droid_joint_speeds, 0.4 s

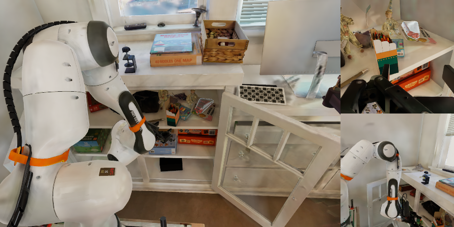R joints 12 40 -8 -140 -149 109 10, 555 -96 132, 86 -44 -27, -48 -87 -11, 77. Camera -186 -253 853, 76 12 -64, 10 -99 -7

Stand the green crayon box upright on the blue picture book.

[0.09, 0.37, -0.18, 0.34, -0.26, -0.07, 0.09, 0.13]
